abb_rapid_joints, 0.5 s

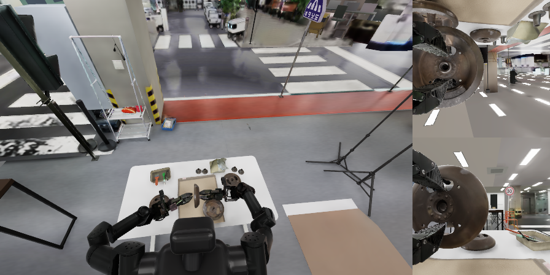R joints -38 -31 35 -62 -90 74 43, 413 -19 177, -1 100 -1, 0 -1 -100, 57. L joints -37 58 -72 -97 131 22 -30, 413 32 180, 38 -93 0, -1 0 100, 43. Camera -67 -39 1278, 69 -4 -73, -5 -100 0
T_ROB_R: MoveAbsJ [-37.6,-30.8,35.2,-61.8,-89.9,74.3,43.3], vmax, fine, tool0;
T_ROB_R: g_MoveTo 56.8;
T_ROB_L: MoveAbsJ [-37.1,58.2,-72.3,-96.7,131.4,21.7,-30.1], vmax, fine, tool0;
T_ROB_L: g_MoveTo 43.4;

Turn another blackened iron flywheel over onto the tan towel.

T_ROB_R: MoveAbsJ [-37.6,-30.7,35.2,-61.8,-90.0,74.3,43.4], vmax, fine, tool0;
T_ROB_R: g_MoveTo 15.3;
T_ROB_L: MoveAbsJ [-36.8,55.2,-72.7,-97.2,131.2,19.6,-28.0], vmax, fine, tool0;
T_ROB_L: g_MoveTo 0.0;
